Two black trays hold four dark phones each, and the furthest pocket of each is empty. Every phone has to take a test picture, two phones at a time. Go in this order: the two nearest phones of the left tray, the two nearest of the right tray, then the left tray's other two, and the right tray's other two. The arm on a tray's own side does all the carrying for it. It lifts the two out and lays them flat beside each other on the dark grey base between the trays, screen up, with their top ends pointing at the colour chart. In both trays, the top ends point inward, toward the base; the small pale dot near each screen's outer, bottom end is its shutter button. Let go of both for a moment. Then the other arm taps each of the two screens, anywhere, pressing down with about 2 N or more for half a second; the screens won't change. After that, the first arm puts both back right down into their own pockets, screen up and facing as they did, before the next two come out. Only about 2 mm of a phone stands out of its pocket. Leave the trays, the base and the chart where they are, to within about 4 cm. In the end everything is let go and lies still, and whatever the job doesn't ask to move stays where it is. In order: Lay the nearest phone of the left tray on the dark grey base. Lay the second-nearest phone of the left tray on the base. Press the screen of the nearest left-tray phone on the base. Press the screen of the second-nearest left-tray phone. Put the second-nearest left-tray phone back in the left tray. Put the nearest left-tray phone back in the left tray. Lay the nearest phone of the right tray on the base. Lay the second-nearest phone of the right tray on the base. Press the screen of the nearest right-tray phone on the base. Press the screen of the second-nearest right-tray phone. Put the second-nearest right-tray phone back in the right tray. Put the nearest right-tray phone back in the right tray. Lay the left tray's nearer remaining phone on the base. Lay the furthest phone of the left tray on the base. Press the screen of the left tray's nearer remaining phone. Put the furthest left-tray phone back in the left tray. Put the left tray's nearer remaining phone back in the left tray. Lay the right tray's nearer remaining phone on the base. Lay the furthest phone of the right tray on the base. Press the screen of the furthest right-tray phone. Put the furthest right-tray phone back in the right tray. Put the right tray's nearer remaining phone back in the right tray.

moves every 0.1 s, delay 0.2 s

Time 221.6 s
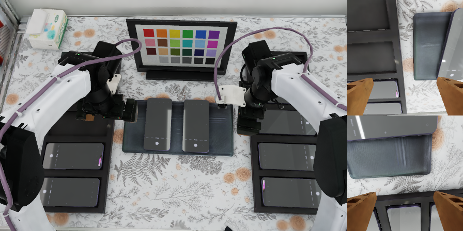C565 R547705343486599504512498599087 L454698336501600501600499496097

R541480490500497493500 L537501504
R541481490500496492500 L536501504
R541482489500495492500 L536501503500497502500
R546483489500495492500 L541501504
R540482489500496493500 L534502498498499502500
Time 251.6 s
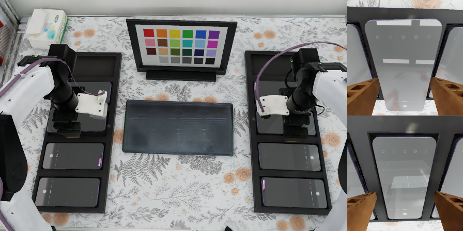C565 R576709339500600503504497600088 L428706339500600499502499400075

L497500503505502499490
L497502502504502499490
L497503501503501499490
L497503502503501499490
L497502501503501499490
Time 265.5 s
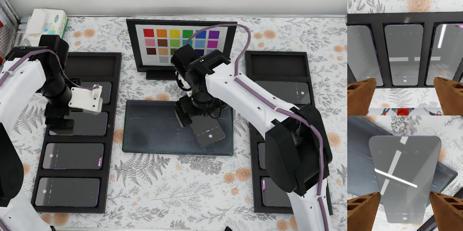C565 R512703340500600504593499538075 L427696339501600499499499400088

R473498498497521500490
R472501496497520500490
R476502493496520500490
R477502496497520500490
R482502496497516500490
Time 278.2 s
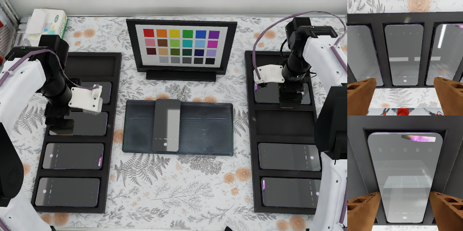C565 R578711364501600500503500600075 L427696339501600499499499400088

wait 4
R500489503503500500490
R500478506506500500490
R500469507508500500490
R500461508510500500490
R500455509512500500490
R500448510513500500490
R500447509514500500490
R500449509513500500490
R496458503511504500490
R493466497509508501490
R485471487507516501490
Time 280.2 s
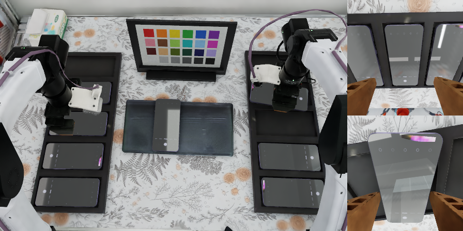C565 R570704356501600503525497597075 L427696339501600499499499400088

R471476484507534501490
R471476483507534501490
R469476484507534501490
R469476483506534501490
R468476485506534502490
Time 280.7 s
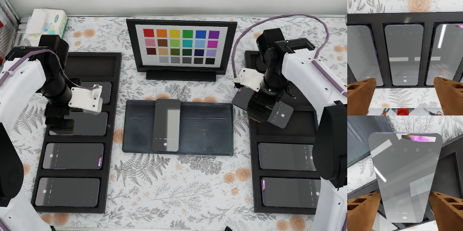C565 R557704347502600501556498583075 L427696339501600499499499400088

R468476485505535502490
R468477484505535502490
R467477484504535502490
R466477484503534502490
R466477486502534502490
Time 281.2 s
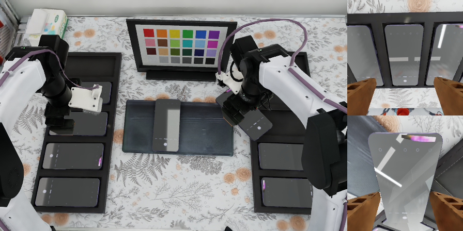C565 R543703343502600501582498557075 L427696339501600499499499400088

R465478489502534502490
R463481492502535503490
R463489492500535502490
R465497490498533502490
R476499491497526501490
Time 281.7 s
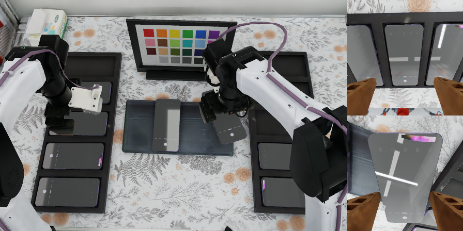C565 R529700340500600503597499524075 L427696339501600499499499400088

R482499493498521501490
R485499495499519501490
R489502497500514501490
R491505497500509500490
R494506499501505500490
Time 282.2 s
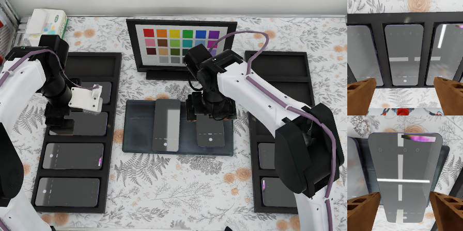C565 R521704338500600499600500500075 L427696339501600499499499400088

R495506500502503501490
R495505500502502501490
R496506499
R496507499
R497509498
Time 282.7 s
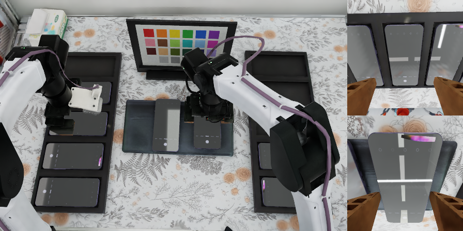C565 R521706338500600499600500497075 L427696339501600499499499400088

R497508498
R497504498
R496501499
R497499498
R497499498
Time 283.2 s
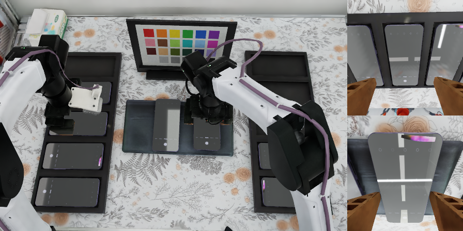C565 R521709338500600499600500497075 L427696339501600499499499400088

R497499498
R497498498
R498498499
R499497499
R500496500
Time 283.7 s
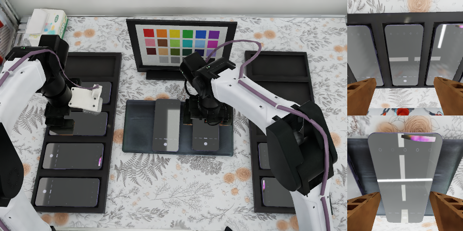C565 R520710337500600499600500496075 L427696339501600499499499400088

R500495501
R500495501
R500496501
R500496501
R500496501
R500496501
R500496501
R500496501
R500496501
R500496501
R500496501
R500496501
R500497500
hold
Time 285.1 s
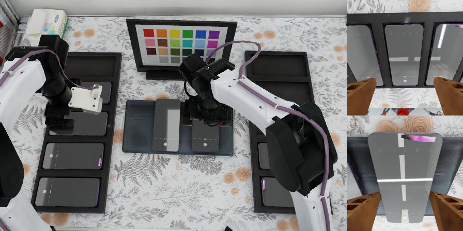C565 R520710337499600500600501495075 L427696339501600499499499400088

hold
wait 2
R501507499499500499490
R502513497497500498490
R503517496496500497490
R503521496495500497490
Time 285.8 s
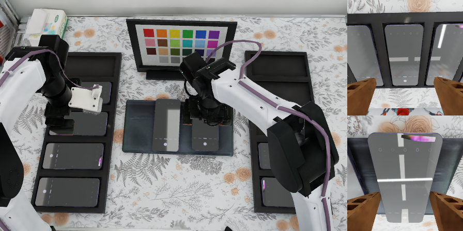C565 R520709337499600500600501495075 L427696339501600499499499400088

R503523496495500496490
R504525495494500496490
R503522496495500496490
R503520496496500497490
R503520496496500497517
R503520496496500497517
R502519497496500497513
R502519497496500497500
R502519497496500497500
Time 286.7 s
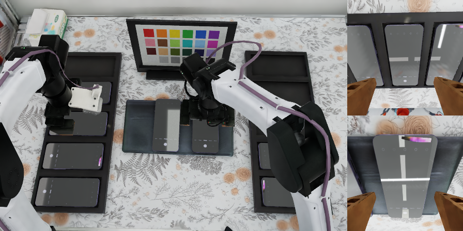C565 R520709337499600500600501495090 L427696339501600499499499400088

R502517497496500497500
R500503500499500499500
R498488503503500502500
R497479505505500503500
R496471507507500505500
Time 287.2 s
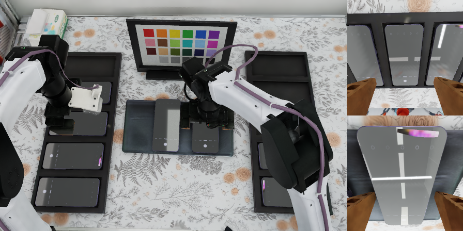C565 R520714336501600496600498495090 L427696339501600499499499400088

R495462508509500506500 L510502500500499498500
R494454509511500507500 L520504500500498497500
R502455507510500507500 L534504500501498494460
R511460504508500505500 L546503500501497491460
R518468500505500503500 L552503500501497490460
R530475498503500502500 L551503499500496489460
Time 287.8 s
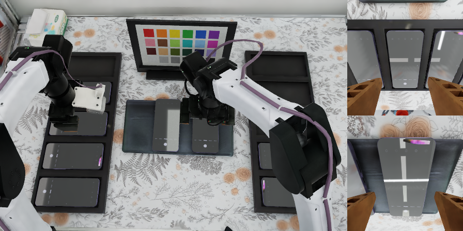C565 R520706337497600503600503496090 L433696339504600500500500400049

R540478496 L549503500500495490467
R546479495502499501500 L548503500500495489487
R533478498503498502500 L539503501500495491500
R531478499504497503500 L539503501500495491500
R534479497503497502500 L542503502500495491500
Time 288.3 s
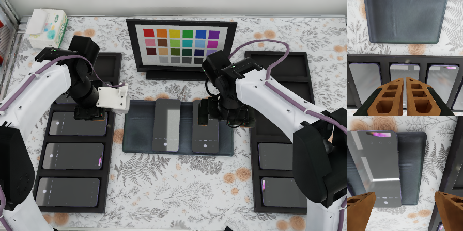C565 R535704334499600500600501493090 L450696338515599501503500400003

R541479494503498502500 L547503502501496490500
R534478497504498502500 L541503502501497491500
R534478495503497502500 L541503504501496491500
R535479495503497502500 L542504504501496490500
R541480492502497501500 L548505504501496490500
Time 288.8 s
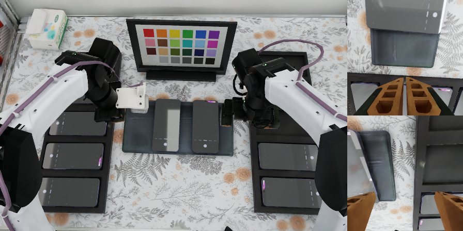C565 R548701332499600500600501493090 L462696338523597502507500400003

R535481492 L542503504501497491500
R527481492502497501500 L544505505501496490500
R519482492501496500500 L543505507502496490500
R517483491501497500500 L544505507503496489500
R517483490 L541504506503497490500
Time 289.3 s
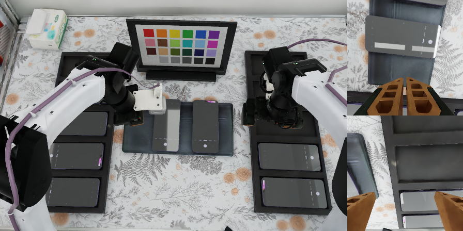C565 R561699332499600501600501494090 L475699337530596501511498401003

R514483489 L532503506502498492500
R508483490 L525507504501498493500
R505485490 L522509504501498494500
R503486491 L521509503501499494500
R503486491 L520510501501500495500
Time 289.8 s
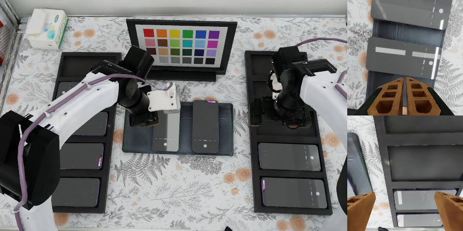C565 R564698331499600501600501495090 L484701338536593504514499401003

R503486491 L518511499500500495500
R503488492 L517512498500500496500
R503493494 L517512498500500496500
R502499497 L516511498500500496500
R501502498 L514509498500501496500
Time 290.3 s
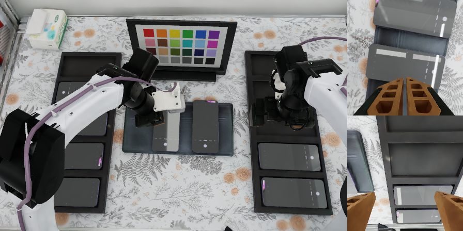C565 R565694329499600502600501495090 L487703338538592505515499401003

L512507498500501497500
L511505498500501497500
L510505497
L510505497
L510505497
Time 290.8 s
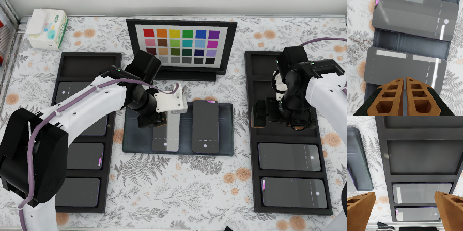C565 R565695329499600501600501495090 L489704339539592505516499401003

L508505497
L505503499
L502501500
hold
hold
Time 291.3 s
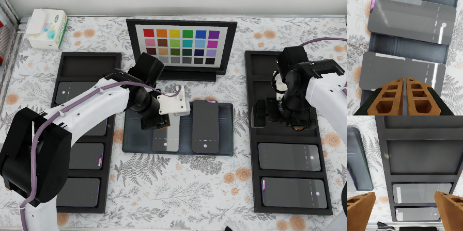C565 R565695329499600501600501495091 L491705338541591505515498401003

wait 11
L500505502
L500509504
L501511505
L501512505
L501510505
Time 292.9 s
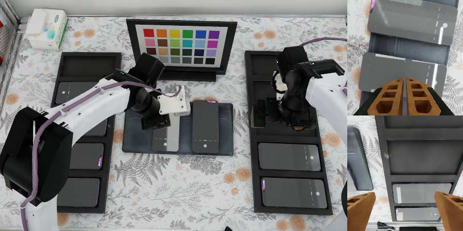C565 R565695329499600501600501495091 L491707338541591504515498401003

L501508505
L501508504
L500509504
L500508504
L500507504
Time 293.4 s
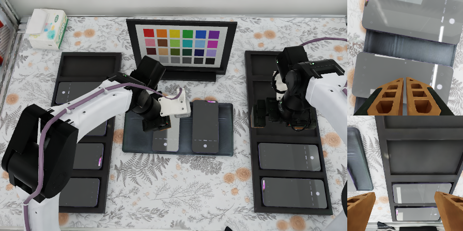C565 R565695329499600501600501495091 L491710338541591504515498401003

L500504504
L500504504
L501503504
L500503504
L500504504
L501504504
L501503504
L500503504
L500503504
L501503504
L501503504
L501503504
L500490504
L500477504
L509472504
L519467504
L532469503
L540477497
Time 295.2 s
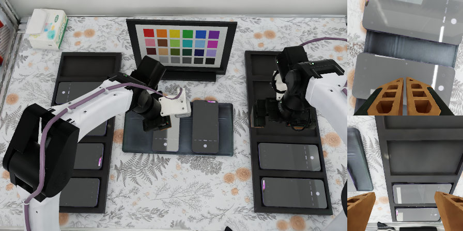C565 R565695329499600501600501495091 L493708340542591505515499401003

L537486495
L535496495497498504500
L532499498498497504500
L531499500499496504500
L519496500500496504500
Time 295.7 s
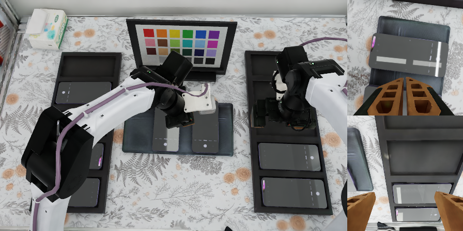C565 R565695329499600501600501495091 L511704338544590504512499401003

L513500501500497503500
L509503503500497503500
L510506504501497503500
L509504503501498503500
L507502503502498502500
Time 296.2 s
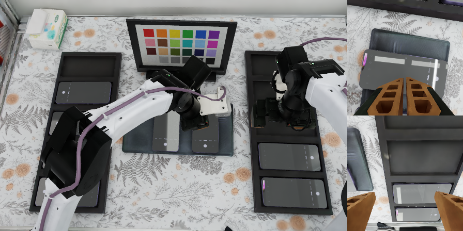C565 R565695329499600501600501495091 L518708337543590503513497401003

L505499506503498501500
L503499509504498501500
L503500509504498501500
L502502508504499501500
L502503507503499501500
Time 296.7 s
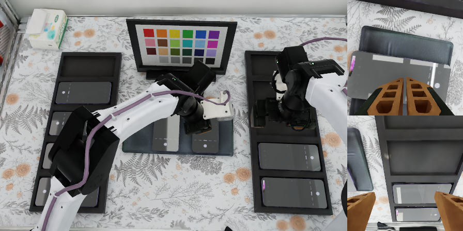C565 R565695329499600501600501495091 L519711336542591502514496401003

L502503506503499501500
L502504506503499501500
L502504506503499501500
L501504506503499501500
L501504506503499501500
L501504506503499502500
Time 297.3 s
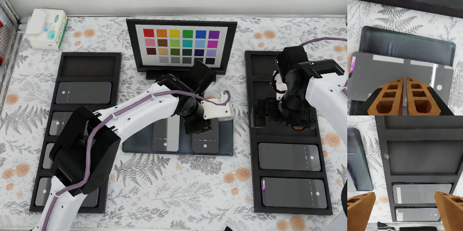C565 R565695329499600501600501495091 L519711336542591502514496401003

L501504505503499502500
L500504505503499502500
L500504505502499502500
L500504505502499501500
L500504505502499502500
L500504505502499502500
L500504505502499502500
L500504505502499502500
L500490505503499502500
L500476505502499502500
L490469504502499502500
L479464502
L463468499501499501540
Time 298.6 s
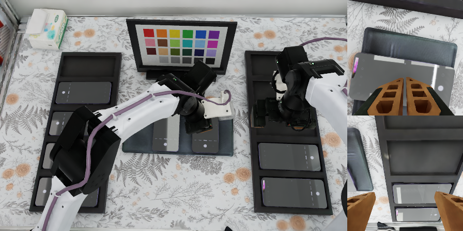C565 R565695329499600501600501495091 L520709338542591504514498401003

L452466497501500501540
L444463499502500500540
L458464502503501498540
R493501502 L461469498503502498537
R486503503 L461474494502504498518
